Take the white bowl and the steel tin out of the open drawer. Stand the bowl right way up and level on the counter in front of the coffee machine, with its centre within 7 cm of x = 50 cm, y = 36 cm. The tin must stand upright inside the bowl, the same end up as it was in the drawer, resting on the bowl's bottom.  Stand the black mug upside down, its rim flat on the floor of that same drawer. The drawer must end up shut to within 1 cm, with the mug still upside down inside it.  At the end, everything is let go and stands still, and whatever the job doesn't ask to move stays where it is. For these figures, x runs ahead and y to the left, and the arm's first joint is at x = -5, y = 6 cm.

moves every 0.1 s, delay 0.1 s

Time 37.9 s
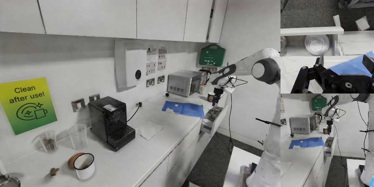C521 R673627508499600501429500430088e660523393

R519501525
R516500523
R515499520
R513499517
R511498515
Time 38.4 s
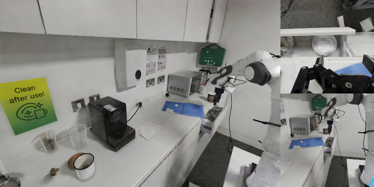C521 R679628514501600501429501429088e659526400

R509498513
R508498512
R507498512499498501500
R507498511
R505498509
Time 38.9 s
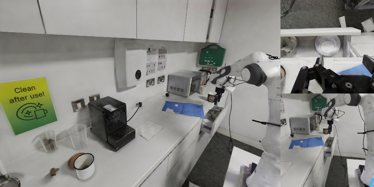C521 R682629517502600501430502429088e659528404

R503497507
R502497505
R501497504
R501497504
R501497503
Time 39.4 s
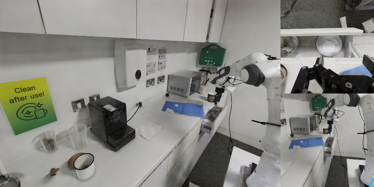C521 R683629518502600500430501429088e659529405

R501497503
R500498502
hold
hold
hold
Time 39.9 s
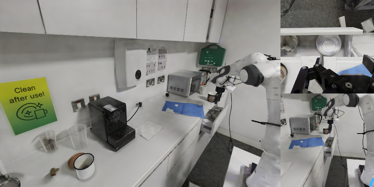C521 R683628519500600500431500428088e659530406

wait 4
R504514503
R508528506
R511541510
R511538511
R511540513
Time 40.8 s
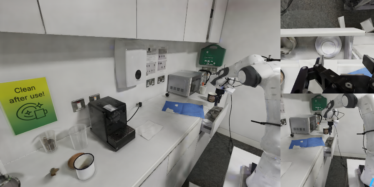C521 R685636520499600498430498428088e659533410

R510541514
R510543515
R509534514
R507536512
R505538511
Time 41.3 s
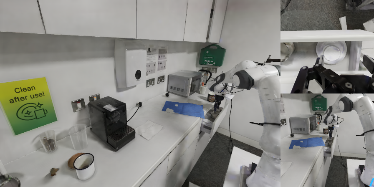C521 R688651522499600498430498428088e659539417

R504542510
R504546508
R505548507
R504537506
R508528502
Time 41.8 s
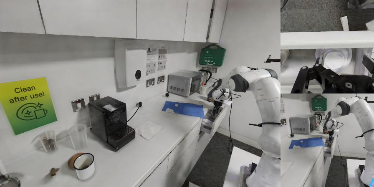C521 R689668523499600497430498428088e659545423

R512520498
R522510488503499499500
R530504479
R524500480
R531498470
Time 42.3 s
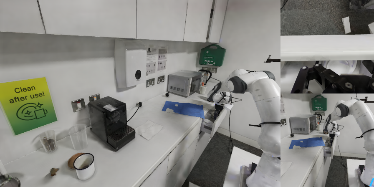C521 R694674521499600499431498428088e661547425

R536497464
R537496462
R541496458
R543495456
R536495461
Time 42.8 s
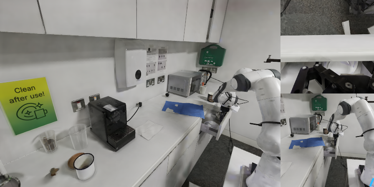C521 R704674512498600499431498428088e665544422

R533495463
R530495466
R521494474
R514494481
R498498495
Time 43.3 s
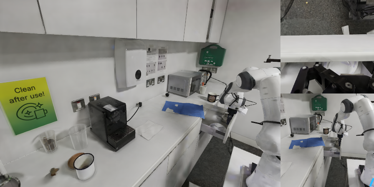C521 R713674503498600498431498428088e668541420

R485501507
R477504515
R475505519502500497500
R478507520501502497500
R487506515501502497500
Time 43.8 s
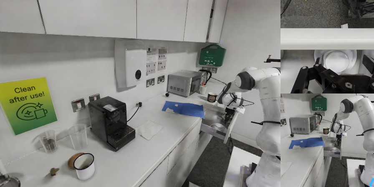C521 R706675507498600499432498427088e667542420

R491506513501502497500
R494505512501502497500
R493503511501502497500
R493503511501502497500
R492503510501502497500
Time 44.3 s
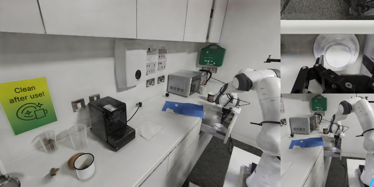C521 R702677511498600499432498427088e665544423

R493503509501502498500
R493502508501502498500
R494502507500502498500
R496501506500502498500
R497501504500502498500
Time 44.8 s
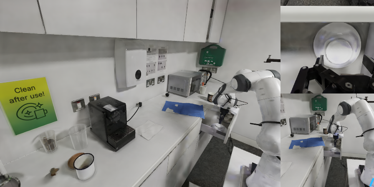C521 R700678514498600500432499427088e664546424

R498500502500502498500
R499499501500502498500
R499499500500503498500
R499499500500503498500
hold
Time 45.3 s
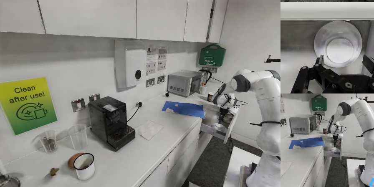C521 R700678514498600500431499428088e664546424

hold
R502499499
R503500499
R503500498
R502500498
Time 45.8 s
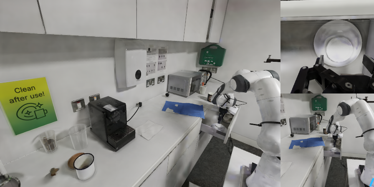C521 R700678514500600500430500429088e663546425

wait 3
R500510499
R500519499
R500523500
R499524501
R498521503
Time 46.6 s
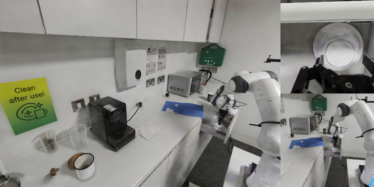C521 R700683513501600498430500428088e663548426

R498517504
R498513506
R498511507
R498511507502500503500
R498511508502500503500
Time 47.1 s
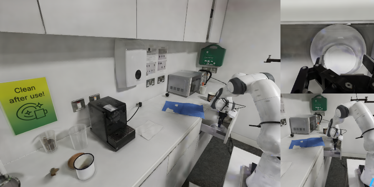C521 R700688512503600498431500428088e662551428

R498511508502500503500
R498508509502500503500
R498505509502501503500
R498503509502501503460
R498502509503501503460
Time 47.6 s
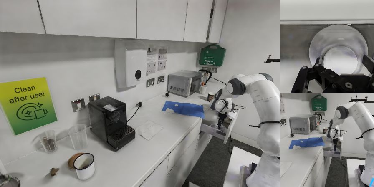C521 R700690512503600497431500428084e662552429

R497502508502501503460
R496505505502501503460
R496504504501500504460e506503502
R496503505501500504460
R496503505501500504460
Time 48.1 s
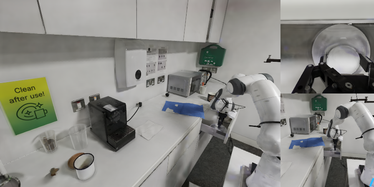C521 R701689513503600498431501428073e663552429

R496503505501500504490
R496503505501500504490
R496503505501500504490
R496503504501500503490
R497503503
R497503502
R498503501
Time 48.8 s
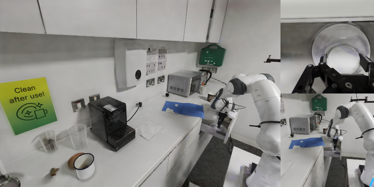C521 R700689514501600500430500428073e664552429

R498503500
R499503499
R499503499
R499503499
R499503498
R496480500
R492457501
R488435500
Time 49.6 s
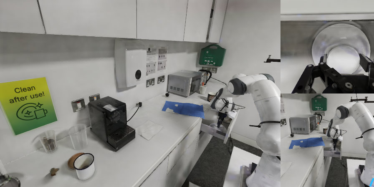C521 R699689515500600499431499428073e664551428

R486415497
R492425493
R490424481500500498490
R488427469499498498490
R483424458499497497490
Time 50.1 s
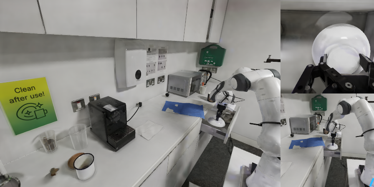C521 R694667517498600500434499425073e662541420

R487439462499499497490
R483437458500498498490
R482436454500498498490
R480430450500497498490
R485443457
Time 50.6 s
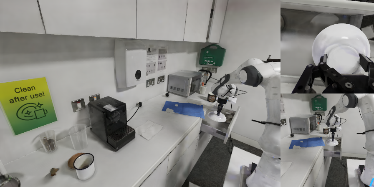C521 R686648509499600499440499420073e661530405

R479444455500497499490
R474446451500495498490
R469453451500493498490
R465459453501493498490
R464466454501492499490
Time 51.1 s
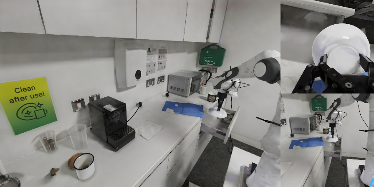C521 R674632498499600499449499414073e663521389

R476475463501495499490
R476482465501495498490
R474486466501494498490
R468487464501492498490
R475488469501495498490
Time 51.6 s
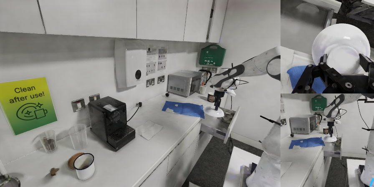C521 R661627490499600499460498408073e665518379

R474488469501494498490
R473489468502493498490
R469490466502492498490
R477490471502494498490
R476490471502494498490
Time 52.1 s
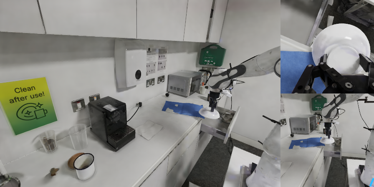C521 R647626483499600498472498404073e665517374

R474490471502493498490
R469491469502492498490
R477491473502494498490
R477491472502493498490
R476491472502493498490
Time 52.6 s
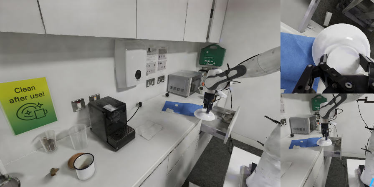C521 R634626476499600498483497401073e665517370

R471491470503491498490
R479491474503493498490
R478490473503493498490
R476490473503492499490
R471491471503491499490
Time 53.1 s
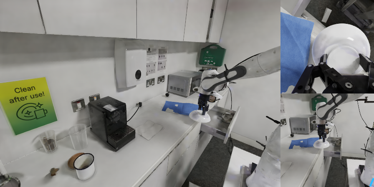C521 R621626469499600498495498400073e665516368

R479491476502493499490
R478491476502493499490
R476491475502492499490
R470491472502491500490
R477491476502493500490
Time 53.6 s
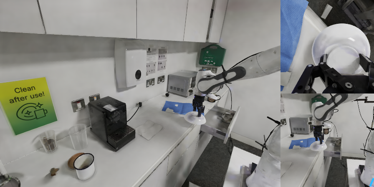C521 R608626463500600498508498400073e663516366

R476491476502493500490
R474491476501492500490
R468491475501491501490
R475491480501493501490
R475495480501494501490
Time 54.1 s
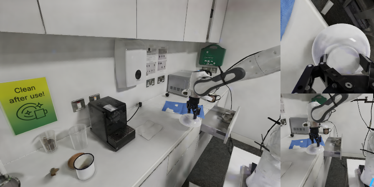C521 R595625454501600499521499402073e662516366

R474499479501495501490
R469503476501495501490
R475502482501496501490
R475507482
R476511483
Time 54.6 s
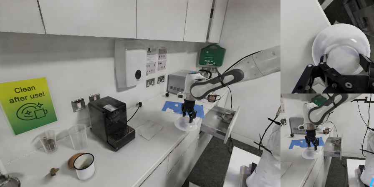C521 R585628446501600498530497405073e659517366

R476514482503503501490
R479513482503503501490
R484514485503503501490
R490512489503504501490
R494511492503504501490
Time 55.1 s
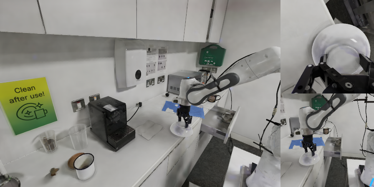C521 R576635440502600498531497405073e655517369

R497508493503504501490
R498506494503504502490
R499502495503504502490
R501501497503504502490
R502502497503504502490
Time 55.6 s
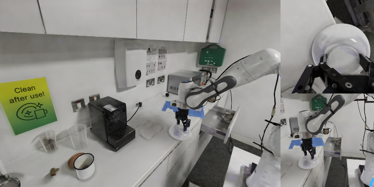C521 R575639439502600498531497405073e653518370

R502504497502504501490
R503506497502504501490
R503506496502504501490
R503506496502504501490
R504506496502504500490
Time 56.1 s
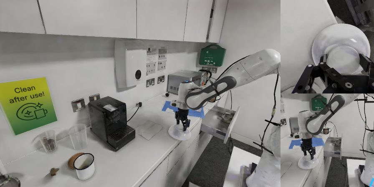C521 R574639439501600499531499405073e653518370

R504506496501504500490
R505506496501504500490
R505505496501504500490
R505505496501503500490
R506505496
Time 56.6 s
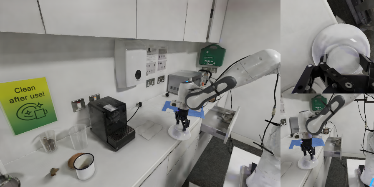C521 R574639439500600499529499404073e653518370

R506505496
R503502497501502500515
R501498499501502500515
R501498499501502500515
R501497499501502500508
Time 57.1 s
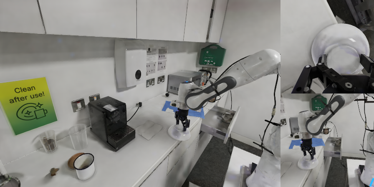C521 R574639439500600499529499404088e653518370

R505477491505499494500
R510458483508497488500
R514459477512494482494
R517466475514493479494
R520481477516493478490
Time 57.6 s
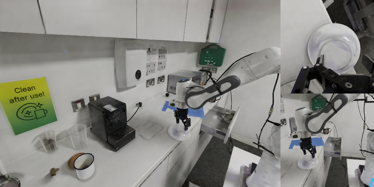C521 R574632433514599505536500407081e653517367

R521492480516493477494
R520497482516493477490
R518499484516493477494
R515499485516492477490
R513499487517492477494
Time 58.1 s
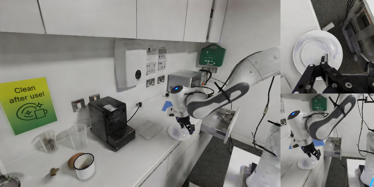C521 R580633421540589522548500412068e651518364

R512499487517492478490
R510498488517492478494
R510498488518492478490
R508497488518491479494
R507498488518491479490
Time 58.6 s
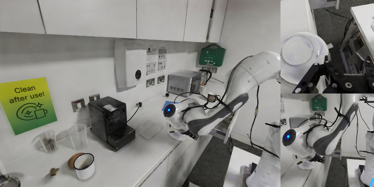C521 R585635412559570540558496419051e641520366

R506497488518491479494
R505498491519491479491
R504499494519490479495
R502501501519490480494
R500503507519490480500
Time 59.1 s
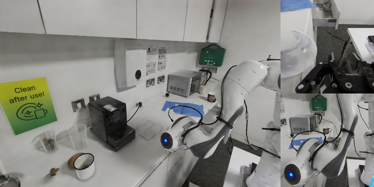C521 R589638404570544556567489426041e628526369

R498505514519489480500
R497506519518489480500
R496507521518489480500
R496507522519489480500
R495507522519489481500
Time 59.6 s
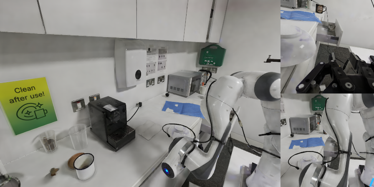C521 R592643407570515570571478433038e612538372

R494507521519488481500
R493507520519487481495
R493506519519487481495
R492506519519486481495
R492505519519486480500
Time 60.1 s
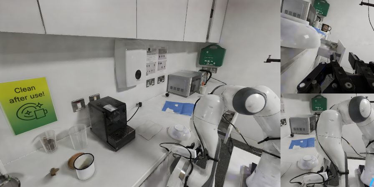C521 R594650412561485578571467438033e599553372

R488502519518486480500
R484498519518486480500
R479492519516486481500
R476488518515487483500
R475485516513489485500
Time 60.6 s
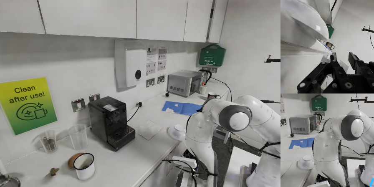C521 R594653418542459581569457442032e590568371

R478485511510491491500
R479485510509492493500
R479484509509492493500
R478483510509491492500
R478484510509491491500
